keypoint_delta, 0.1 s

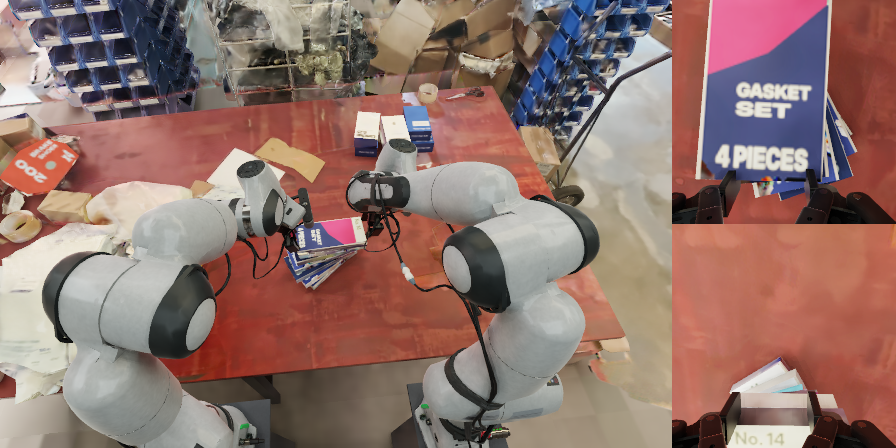R 76 955 634, -20 98 -3, 18 0 -98, 60. L -147 952 582, 19 98 3, 20 -1 -98, 58. Camera 1090, -2 83 56, 100 2 0

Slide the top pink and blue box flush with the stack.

R508499506501501492503499502 L493497490502500500500497509
